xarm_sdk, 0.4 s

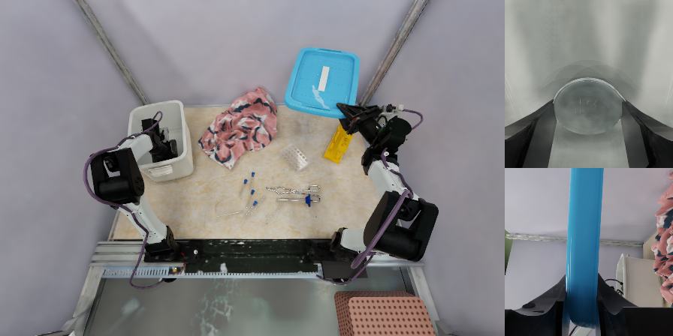R 409 -300 330, 91 41 8, 8 2 -100, 17. L 383 380 34, 34 6 -94, 20 -98 0, 59. Camera -108 -23 859, 48 3 -87, 0 -100 -3
right.set_servo_cartesian([408.8, -299.6, 330.3, -85.6, -0.8, -65.8])
right.set_gripper_position(159)
left.set_servo_cartesian([382.9, 379.7, 34.0, 179.7, -20.3, 11.4])
left.set_gripper_position(567)

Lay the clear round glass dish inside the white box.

right.set_servo_cartesian([408.8, -299.6, 330.3, -85.4, -0.8, -65.8])
right.set_gripper_position(0)
left.set_servo_cartesian([382.9, 383.3, 33.2, 180.2, -20.4, 12.7])
left.set_gripper_position(176)
